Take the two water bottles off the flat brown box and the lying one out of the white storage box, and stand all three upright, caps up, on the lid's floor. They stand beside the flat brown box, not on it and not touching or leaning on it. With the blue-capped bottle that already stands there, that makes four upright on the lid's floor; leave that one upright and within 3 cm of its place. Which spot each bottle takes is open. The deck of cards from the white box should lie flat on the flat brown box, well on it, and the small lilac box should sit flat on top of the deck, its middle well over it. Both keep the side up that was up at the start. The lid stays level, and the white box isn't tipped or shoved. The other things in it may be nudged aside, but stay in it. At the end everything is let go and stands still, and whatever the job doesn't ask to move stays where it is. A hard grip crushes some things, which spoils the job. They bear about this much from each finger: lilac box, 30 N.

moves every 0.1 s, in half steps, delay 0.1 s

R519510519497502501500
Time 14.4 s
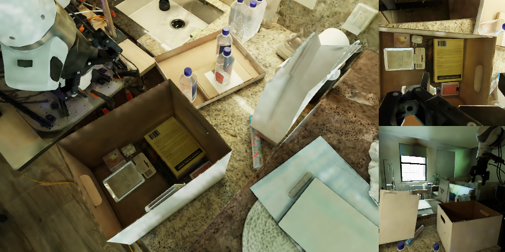C563 R452605330509596527574475563088e374528407

R536520539495504503500
R555530558493506502494
R564534567491506501494
R567534572491508501495
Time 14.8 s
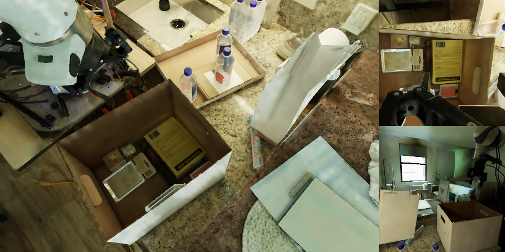C563 R458609336507597525575478563082e374528408

R547522555492508499500
R545522555492510497500
R548522558492510497500
R555526564492510497500
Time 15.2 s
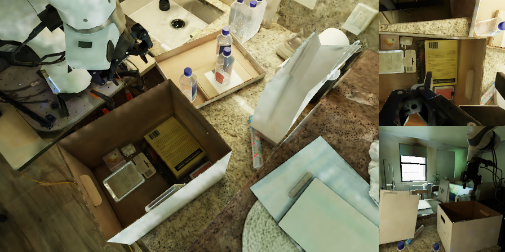C563 R466613344505597522576482562082e375528409

R545520555492508497500
R547522555492508497493
R551524557492510497493
R557528563492510499494
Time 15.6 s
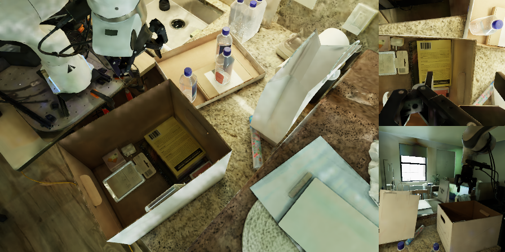C563 R473617353505598518578485561074e375528411

R546522553494508500500
R550524554494508500500
R554528554494510500500
R563534559494510500500
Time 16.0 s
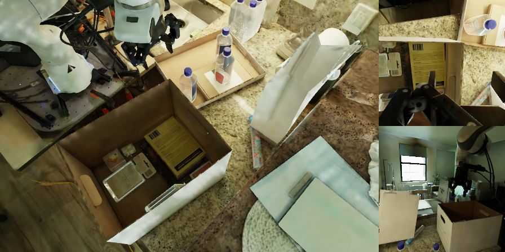C563 R479620360504599515579488560074e376528411

R553528549496508499500
R555530550496508499493
R558530553496508501493
R564534561494510500495
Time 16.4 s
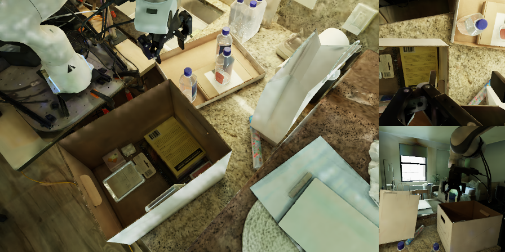C563 R486625368504599512581490558069e379528411

R555528550496508501500
R557526550496508501500
R562526548494508500500
R570528555493508502500
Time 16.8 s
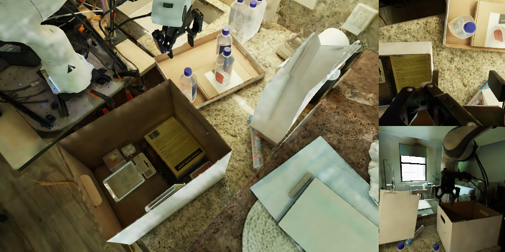C563 R493630377503600509582492556067e383528410

R560524543493506502500
R562526543493506502488
R565530545493506502488
R572534551493506502491
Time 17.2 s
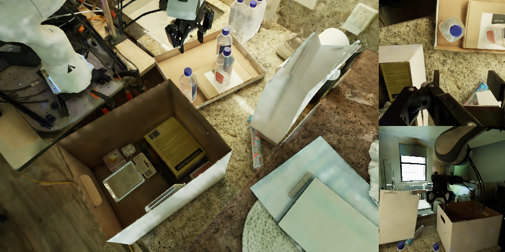C563 R500634386502600506584495554060e389528408

R562528543495506503500
R563532544495506503500
R567534545496506501500
R573538553496504501500
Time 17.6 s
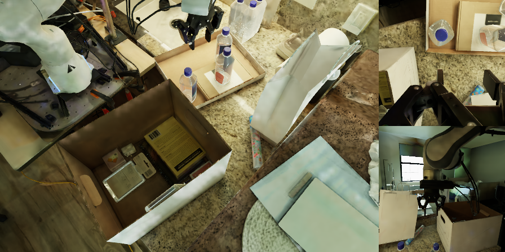C563 R508639393501600504585497553056e397528405

R562532543
R563536546496504501500
R567538547496504501500
R572544555496506501500
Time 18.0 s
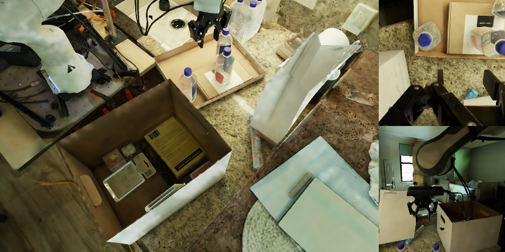C563 R515644400500600501585499552056e405530402

R562536548
R563538546
R560538541
R558536540
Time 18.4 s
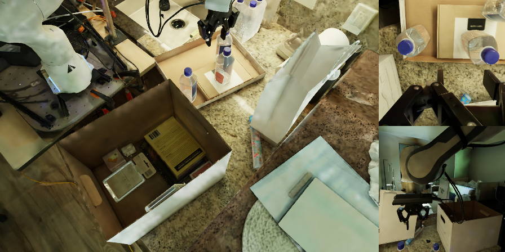C563 R521650408499600500586501551056e414533399

R555532539
R548528533
R542522526
R537518521
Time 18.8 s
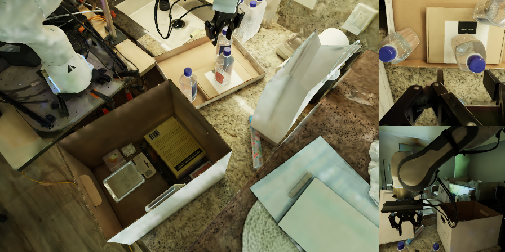C563 R527656414499600500586501551056e422537397

R532514517
R529510514
R528510511
R528510511
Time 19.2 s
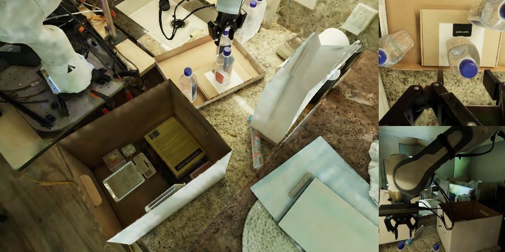C563 R529658416498600501586501551056e425539396

R528510511
R523508508
R520504502
R517500499
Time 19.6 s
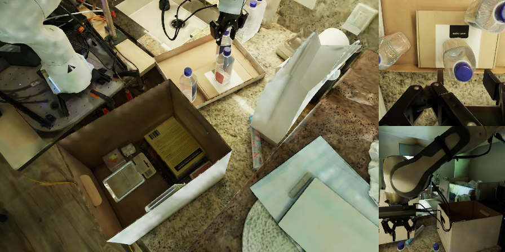C563 R531659418498600501586501551056e427540396

R516498497
R516498497
R516498497
R513500498
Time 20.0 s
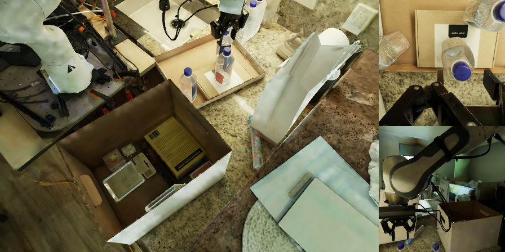C563 R532659418499600500586501551056e428540396

R508502501
R504502501
hold
hold
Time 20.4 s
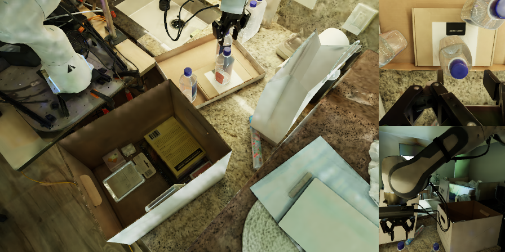C563 R533659418500600500587500550056e429541395

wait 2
R502518494
R506538489
R506554489
R503562492
R501560496
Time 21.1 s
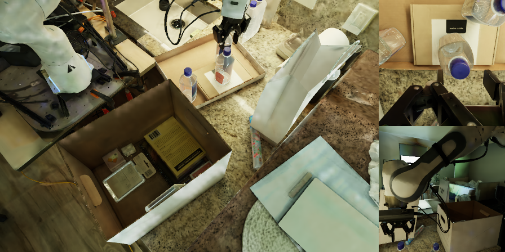C563 R534664416500600500586500550056e431542395

R498554499
R497534501
R497518501
R497502501
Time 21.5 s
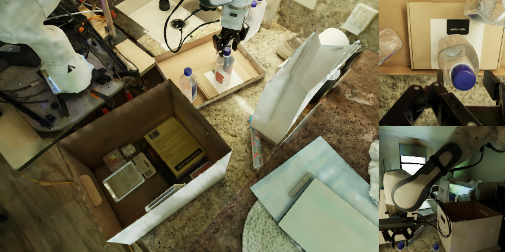C563 R534672416499600500586501550056e435545394

R496492501
R496490499498500499460
R496492499498500499460
R496492499498500499462
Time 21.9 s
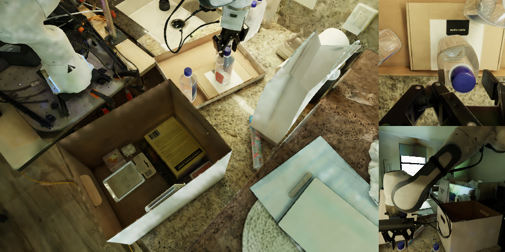C563 R534672416499600500586500550048e435546394

R494492498498500499472
R494492498498500499481
R495492496500500500485
R495492496500500500485
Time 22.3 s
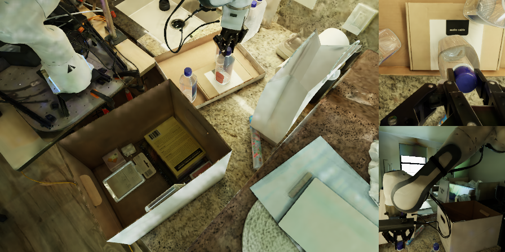C563 R534672416500600500586500550030e435546394

R494494498500500500485
R494496498
R492498499
R492500499
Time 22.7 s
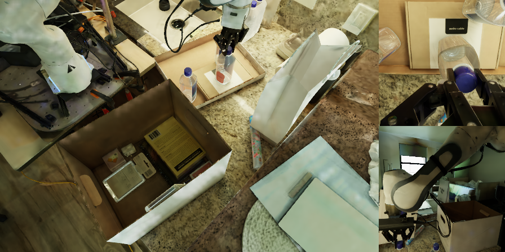C563 R535671416500600500586500550030e434545394

R492500499
R489480503
R484458505
R457460515
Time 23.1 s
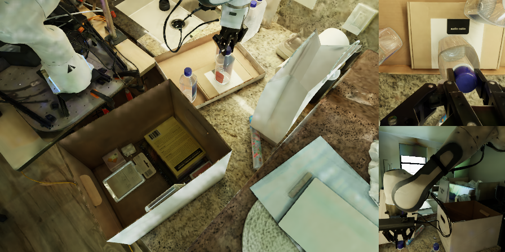C563 R534670416500600499586500550030e433544394

R428468527
R407480535
R398490536
R398492536
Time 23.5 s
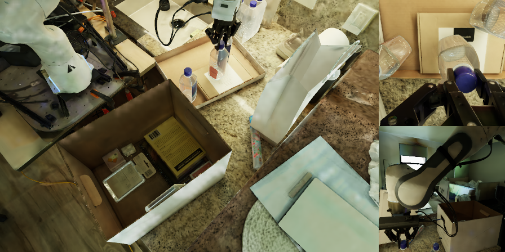C563 R526666419499600499587501550030e427539397

R400494535
R431494524
R431494524
R430494527
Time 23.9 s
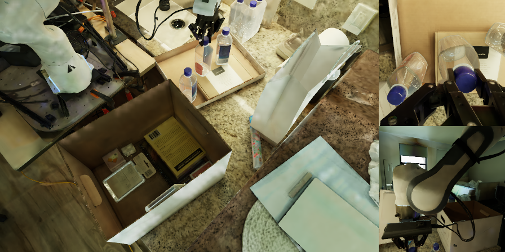C563 R512666423498600499587502550030e417534401

R419496534
R440496529
R436494527
R433492531
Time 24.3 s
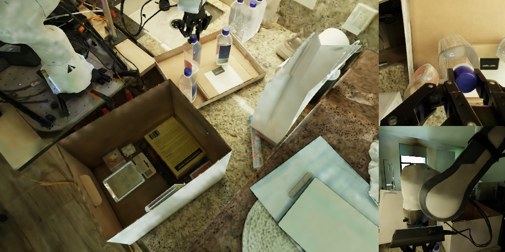C563 R501666427498600499587502549030e409531405

R420494537
R441492531
R439496531499496496490
R437502530501496496490
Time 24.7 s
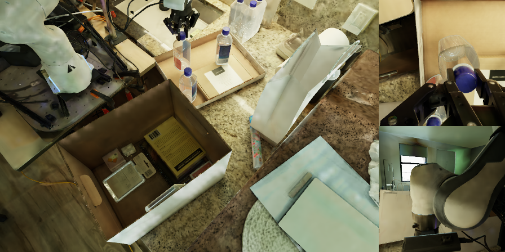C563 R490667431498600499587502548030e400529409

R436508534
R453506527501496496490
R472516520501494496490
R488524517502496494490
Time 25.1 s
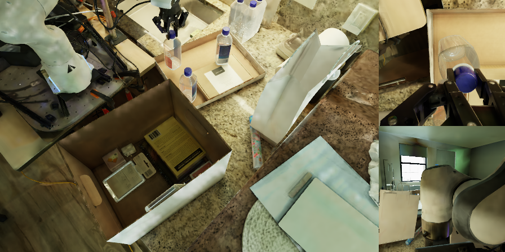C563 R481668433498600498587503548030e394529412

R496532518503496497490
R498534518
R504526520
R508526520
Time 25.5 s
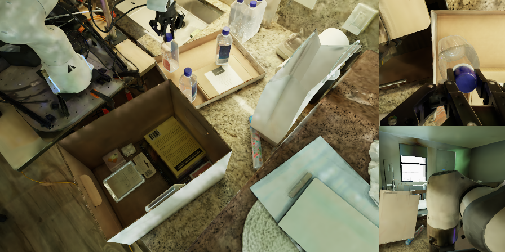C563 R478671433499600498587502549030e393528412

R513526519
R513528519
R513530519
R515530518
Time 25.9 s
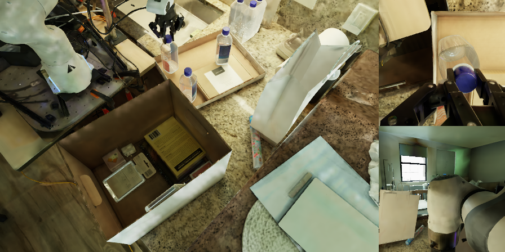C563 R477674433499600498587502550030e396529411

R515526518
R515520518
R515514518
R515510518
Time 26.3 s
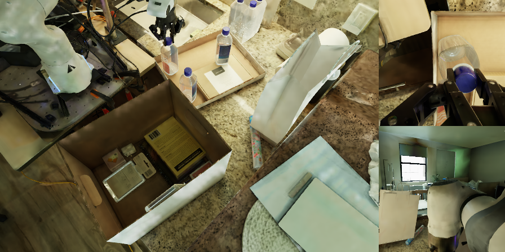C563 R477677433499600498587502550030e399529410

R515508518
R513506517
R513504513
R510502508
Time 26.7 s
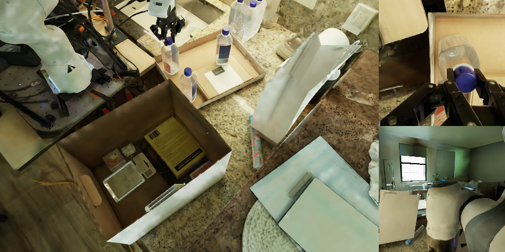C563 R478677435500600499586501550030e400529410

R505500504
hold
hold
hold
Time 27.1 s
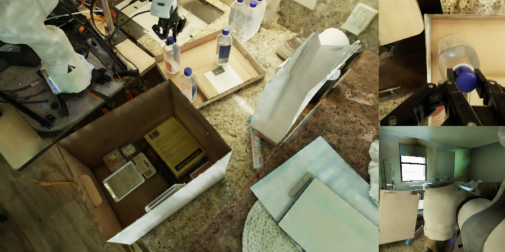C563 R480678436499600500587501550030e402530410

hold
hold
R497498497
R497498497
R497498497
R497498497
R497498497
R497498497
R497498497
R497498497
R497498497
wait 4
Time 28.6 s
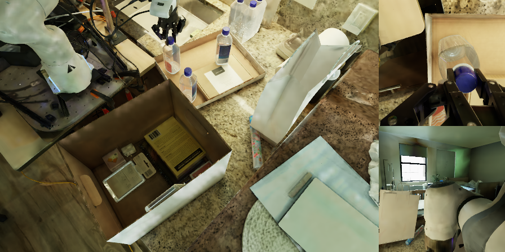C563 R479677435500600499586501550030e402530410

R499500502500500500525
R499500502500500500525
R499500502500500500525
R499500502500500500517
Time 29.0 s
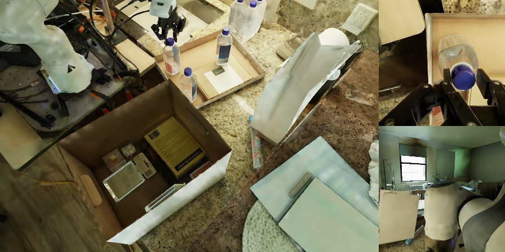C563 R479677435500600499586501550048e401530410

R499502502502500501508
hold
hold
hold
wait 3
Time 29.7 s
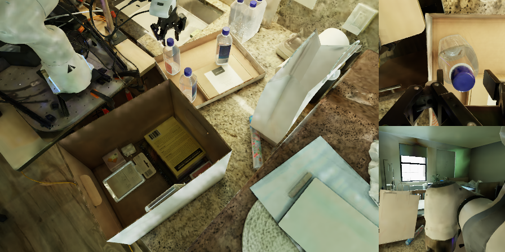C563 R479677435500600499587501550056e401530410

hold
R502472501
R502444501
R516404501
